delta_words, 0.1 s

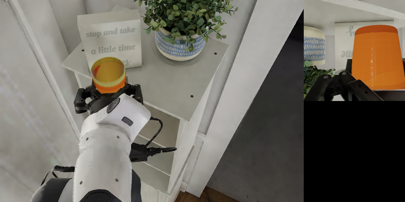R -93 524 400, -8 35 93, -100 -1 -8, 70. Camera 1131, 1 83 55, 100 -1 0

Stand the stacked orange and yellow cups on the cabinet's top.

R right 31 down 6 away 29 tipaway 1 cw 3 close 40
